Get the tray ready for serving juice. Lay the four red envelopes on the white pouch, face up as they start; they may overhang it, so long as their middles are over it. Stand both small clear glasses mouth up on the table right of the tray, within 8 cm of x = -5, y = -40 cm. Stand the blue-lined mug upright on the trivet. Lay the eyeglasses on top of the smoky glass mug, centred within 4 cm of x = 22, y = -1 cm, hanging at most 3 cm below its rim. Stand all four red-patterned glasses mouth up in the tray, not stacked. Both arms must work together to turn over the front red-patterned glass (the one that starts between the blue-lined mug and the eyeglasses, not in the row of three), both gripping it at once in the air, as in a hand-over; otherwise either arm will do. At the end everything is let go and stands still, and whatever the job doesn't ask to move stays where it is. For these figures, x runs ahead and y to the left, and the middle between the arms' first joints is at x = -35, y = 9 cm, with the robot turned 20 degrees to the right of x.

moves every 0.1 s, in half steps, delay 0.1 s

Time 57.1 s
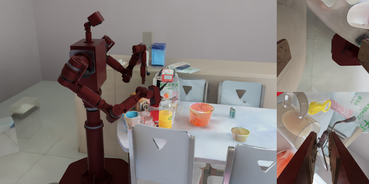C520 R549690726560546566488424564011e464673621 L513683812500600498488498401074e481667843

R507504505
hold
hold
hold
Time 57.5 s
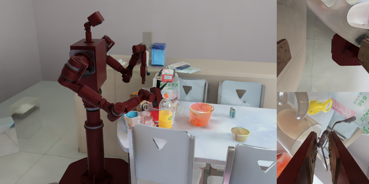C520 R551692728560545566486425564011e465672623 L513683812500600498488498401074e481667843

R498514502
R498528504
R498526504
R498522502e483514512
R500512500500500500525e485512510
